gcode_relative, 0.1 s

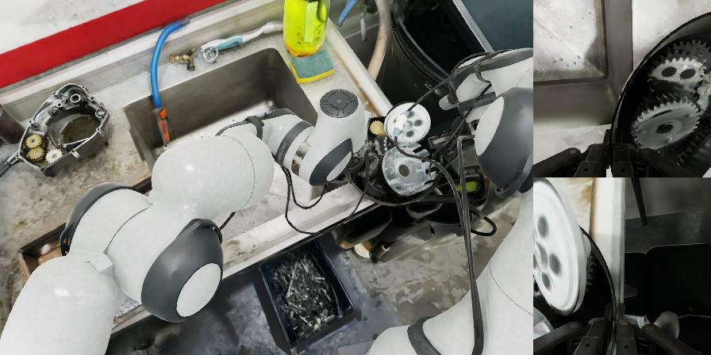R 517 -556 39, 28 30 -91, 26 -94 -23, 7. L 458 -327 38, -4 -23 -97, 22 -95 22, 6. Camera 82 -41 1015, 39 -7 -92, -18 -98 0

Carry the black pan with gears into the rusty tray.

T1 G91 G1 X-0.3 Y2.0 Z7.6 A0.0 B0.0 C0.0 S0.0
T2 G91 G1 X0.4 Y-1.1 Z9.1 A-0.2 B0.0 C0.0 S0.0
